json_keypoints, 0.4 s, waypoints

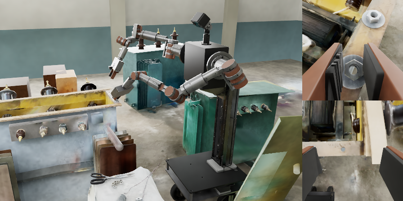R 526 -443 377, 49 0 -87, 0 -100 0, 56. L 552 -197 281, 31 -63 -71, -89 -45 1, 18. Camera 986 1739 978, -32 -88 -34, -94 34 0
{"right": {"points": [467.4, -442.9, 481.9, 526.1, -404.7, 377.3, 525.9, -480.6, 377.0]}, "left": {"points": [514.7, -121.0, 366.4, 534.8, -205.4, 281.4, 568.6, -188.5, 281.0]}}

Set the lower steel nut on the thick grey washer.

{"right": {"points": [467.4, -443.1, 481.9, 526.1, -404.6, 377.3, 526.0, -480.7, 377.0]}, "left": {"points": [515.6, -120.9, 365.8, 527.5, -209.2, 280.9, 576.7, -185.1, 280.4]}}
